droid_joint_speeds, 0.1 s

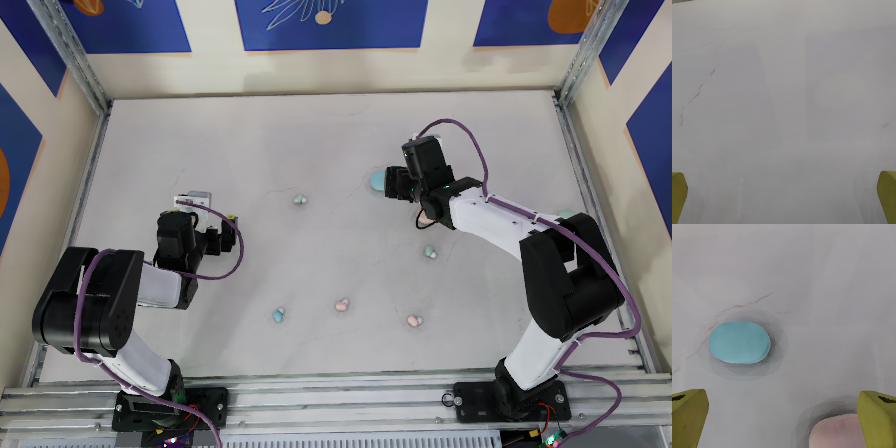R joints 25 97 60 -10 15 22, 425 -161 104, 71 5 -71, -1 -100 -8, 75. L joints -5 93 20 46 -3 5, 378 280 53, 89 -3 -46, -8 -99 -9, 93. Camera -179 -1 959, 51 0 -86, -2 -100 -2

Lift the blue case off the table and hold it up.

[0.19, 0.44, 0.46, -0.20, 0.22, 0.15, 0.20, 0.00, 0.00, 0.00, 0.00, 0.00, 0.00, 0.00]
